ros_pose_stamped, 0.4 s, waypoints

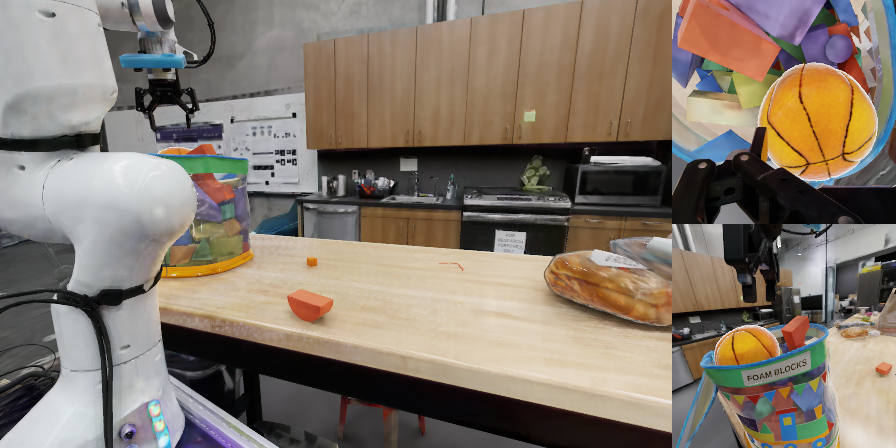R 355 411 363, 9 7 -99, -68 74 -1, 88. Camera -163 -464 283, 81 55 -20, 56 -83 -2
pose: {position: {x: 0.3551, y: 0.4113, z: 0.3626}, orientation: {x: -0.362, y: 0.931, z: 0.017, w: 0.053}}
gripper: {position: 0.0881}

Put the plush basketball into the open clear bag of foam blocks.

pose: {position: {x: 0.3536, y: 0.4119, z: 0.3844}, orientation: {x: -0.356, y: 0.933, z: 0.017, w: 0.042}}
gripper: {position: 0.0885}
